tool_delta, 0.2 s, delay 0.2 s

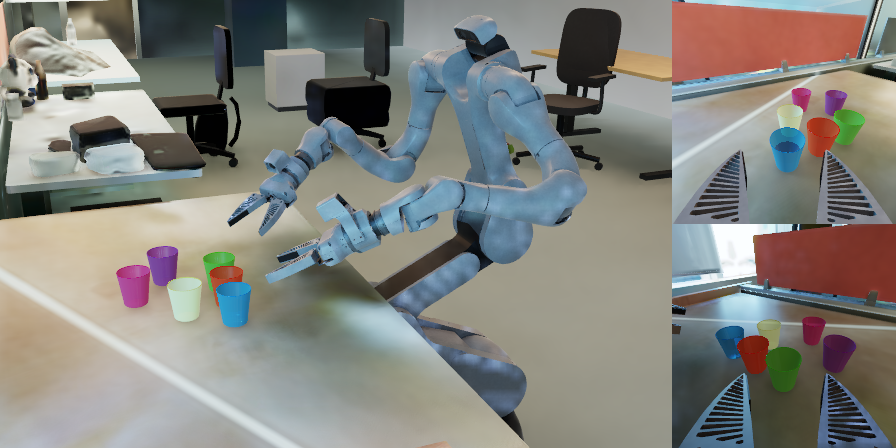R -228 676 1840, -54 47 -70, -80 -1 60, 98. L -128 666 1547, -88 46 12, 14 1 99, 100. Base. Camera 813, 0 34 94, 100 0 0

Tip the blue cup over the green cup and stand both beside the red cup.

R508499476500500500501 L498506478499498500501 B500500500
